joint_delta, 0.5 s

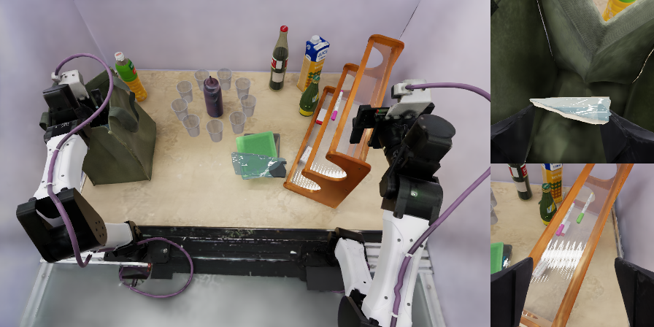R joints -15 43 68 -38 -13 -8, 254 -336 369, 97 -3 -24, 0 -100 9, 90. L joints 22 76 59 -15 0 0, 370 453 208, 79 32 -53, 37 -93 0, 69. Camera -144 -34 890, 46 1 -89, 2 -100 0

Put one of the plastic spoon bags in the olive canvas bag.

L500507477529498503498
